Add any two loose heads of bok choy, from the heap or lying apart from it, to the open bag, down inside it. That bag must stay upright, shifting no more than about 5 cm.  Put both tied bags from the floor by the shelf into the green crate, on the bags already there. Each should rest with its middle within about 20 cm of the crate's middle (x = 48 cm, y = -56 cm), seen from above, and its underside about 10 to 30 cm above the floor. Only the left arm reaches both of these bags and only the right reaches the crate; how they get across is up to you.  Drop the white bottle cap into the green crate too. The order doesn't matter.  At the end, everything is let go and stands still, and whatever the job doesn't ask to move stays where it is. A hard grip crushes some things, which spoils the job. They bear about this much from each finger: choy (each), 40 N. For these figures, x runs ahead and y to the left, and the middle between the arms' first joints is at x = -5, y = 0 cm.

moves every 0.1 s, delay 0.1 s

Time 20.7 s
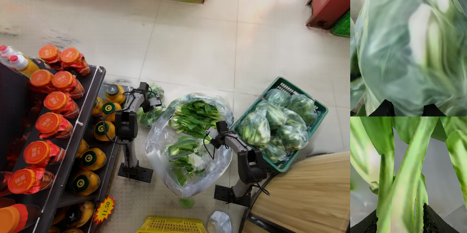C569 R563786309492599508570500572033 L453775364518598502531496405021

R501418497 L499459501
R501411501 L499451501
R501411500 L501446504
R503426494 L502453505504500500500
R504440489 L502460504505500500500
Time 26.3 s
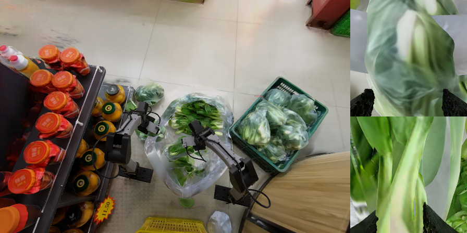C569 R527764299491600501488498599033 L454771330517599501455509411070

R496508495497500502513 L495515466487502503500
R496506494497500502508 L495509476490501503500
R496505494497499502500 L495507479491501502500
R496504494497500502500 L495507480491500502500
R497502494497500501500 L496506481492500502500
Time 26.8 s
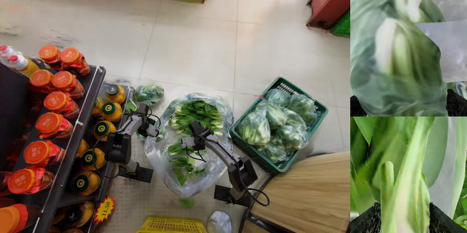C569 R527766299490600500488499599045 L454773326516599497453505412074

R497501495 L496506483492500502500
R498500496 L496505484493500503500
R499499497 L496503490495499502500
R500499498 L497501494497499502500
L497500499
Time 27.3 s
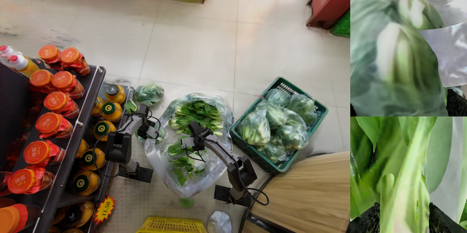C569 R526767298489599499488500599045 L453775322515598490452499412074

L497500501
L498500502
L499500502
L499500502
L499500502
L499500502
L499500502
L499500502
L499500502
L499500502
R500488501500500500512 L497488503
